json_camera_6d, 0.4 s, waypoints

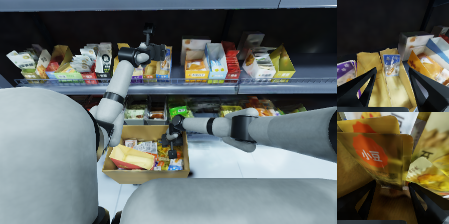R 31 197 773, 15 59 79, -99 13 9, 73. L -48 -311 648, 40 -47 79, 91 27 -30, 73. Base. Camera 391, -1 -70 -72
{"right": {"position": [0.031, 0.197, 0.773], "rotation": [0.052, 0.798, -0.601, -0.987, 0.132, 0.089], "gripper": 0.073}, "left": {"position": [-0.048, -0.311, 0.648], "rotation": [0.064, -0.840, -0.539, 0.915, 0.266, -0.304], "gripper": 0.073}, "base": [0.000, 0.000, 0.000]}

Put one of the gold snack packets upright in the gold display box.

{"right": {"position": [0.038, 0.205, 0.774], "rotation": [0.047, 0.791, -0.610, -0.986, 0.135, 0.099], "gripper": 0.074}, "left": {"position": [-0.068, -0.276, 0.617], "rotation": [0.144, -0.851, -0.505, 0.909, 0.316, -0.274], "gripper": 0.082}, "base": [0.000, 0.000, 0.000]}
